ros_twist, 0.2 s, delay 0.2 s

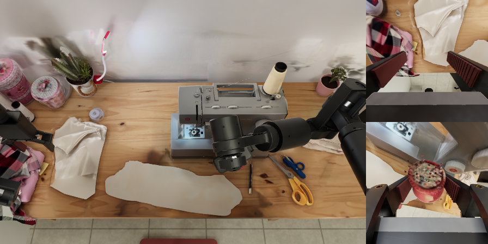R 351 -192 197, 39 -18 -90, 38 -86 34, 60. L 369 463 191, -2 0 -100, 1 -100 0, 86. Camera 24 -28 1050, 47 0 -88, 1 -100 0

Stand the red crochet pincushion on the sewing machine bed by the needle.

right_twist: {linear: {x: 0.155, y: 0.079, z: -0.107}, angular: {x: 0.58, y: -0.75, z: -0.52}}
right_gripper: {position: 0.055}
left_twist: {linear: {x: 0.000, y: 0.000, z: 0.000}, angular: {x: 0.00, y: 0.00, z: 0.00}}
left_gripper: {position: 0.086}
